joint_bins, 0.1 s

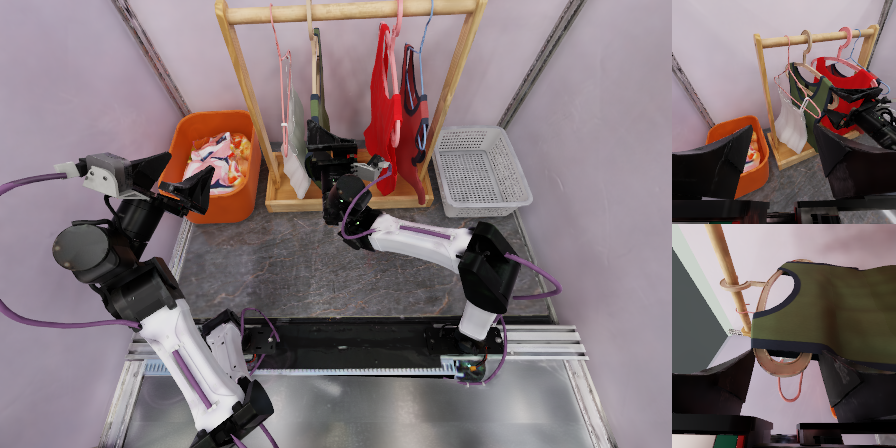R joints 56 104 77 48 54 69, 379 73 388, 98 4 20, 20 -3 -98, 85. L joints 37 37 60 3 54 -18, 227 293 478, 91 -34 24, -33 -94 -6, 85. Camera -111 14 855, 49 3 -87, 1 -100 -3

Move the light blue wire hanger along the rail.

128 128 128 127 128 128 255 128 128 128 128 128 128 255
